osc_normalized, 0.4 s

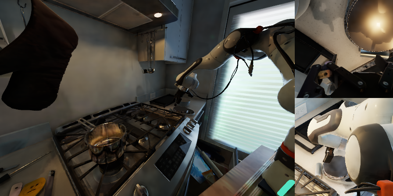R 749 -112 80, 34 23 -91, -86 48 -19, 89. Camera -5 549 426, 87 -41 -29, -43 -90 0

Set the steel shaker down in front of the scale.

[-0.062, 0.138, -0.084, -0.042, 0.001, 0.191, -1.00]
